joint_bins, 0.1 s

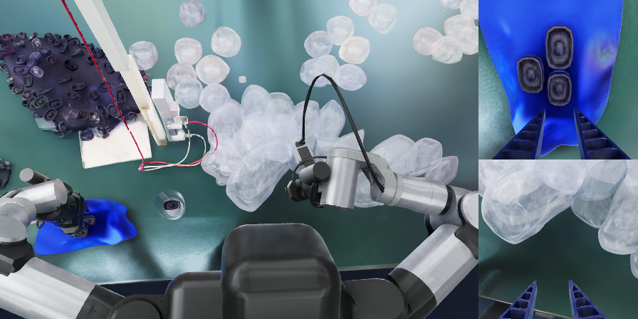R joints -63 -68 45 -133 -78 88 -27, 313 -153 211, 23 14 -96, 26 -96 -8, 38. L joints 90 131 44 -84 132 35 9, 286 498 53, 0 0 -100, 100 8 0, 36. Camera 64 27 1197, 33 -1 -94, -4 -100 0

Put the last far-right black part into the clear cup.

128 128 128 128 128 128 128 94 134 131 130 131 132 125 131 110
